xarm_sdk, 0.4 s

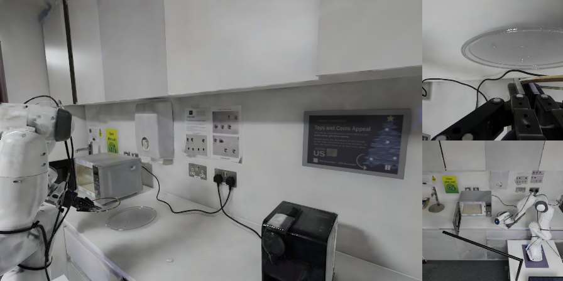R 280 -317 97, -49 -71 -51, 84 -54 -5, 6. Camera -759 83 554, 63 -77 -13, -78 -63 -1
arm.set_servo_cartesian([279.7, -316.6, 96.9, -174.6, 59.2, 61.7])
arm.set_gripper_position(58)

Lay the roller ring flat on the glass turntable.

arm.set_servo_cartesian([205.9, -350.6, 94.3, -176.3, 58.0, 48.5])
arm.set_gripper_position(4)
